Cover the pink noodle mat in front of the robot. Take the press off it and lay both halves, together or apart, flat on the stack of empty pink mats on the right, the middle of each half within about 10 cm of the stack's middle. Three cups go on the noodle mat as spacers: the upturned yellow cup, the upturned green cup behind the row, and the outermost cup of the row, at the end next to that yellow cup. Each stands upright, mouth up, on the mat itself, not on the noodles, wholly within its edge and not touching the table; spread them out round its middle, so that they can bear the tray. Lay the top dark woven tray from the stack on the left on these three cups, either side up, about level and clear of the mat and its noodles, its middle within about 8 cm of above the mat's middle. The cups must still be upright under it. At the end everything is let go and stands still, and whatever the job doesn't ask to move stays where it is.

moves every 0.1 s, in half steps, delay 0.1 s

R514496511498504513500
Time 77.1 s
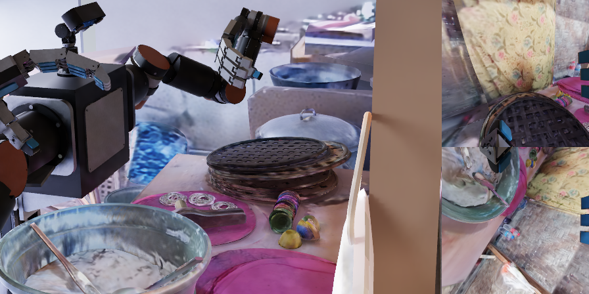C518 R422599569556581483423559523141e363659541 L526625810590535475486468406145e506651852

R530490523493508527500
R547488538490512536490
R561488551486514544490
R572498562483516541496
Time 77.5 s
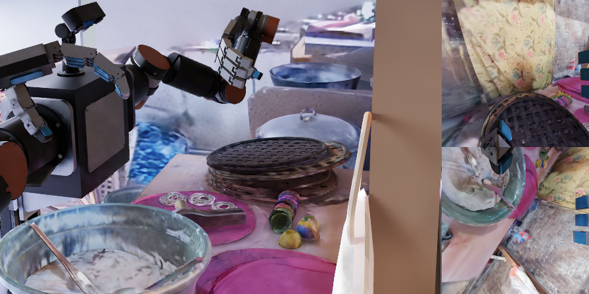C518 R430597576536591477413541527130e359640539 L526625810590535475486468406145e506651852

R581506570482516537494
R585516575478512531491
R585524577480510525495
R586532581480508518495e559376558
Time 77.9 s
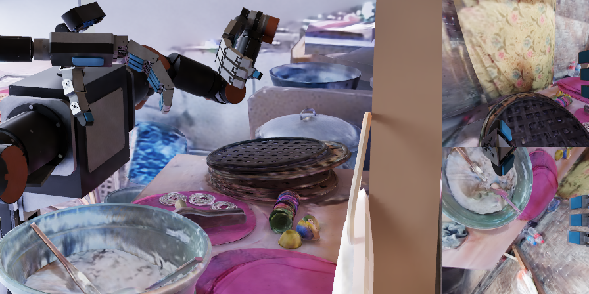C518 R448599591509592463408522533118e360605544 L526625810590535475486468406145e506651852

R582540580479504514495e572398562
R581546585480498510493
R577548584481498508494
R570554582481494506494
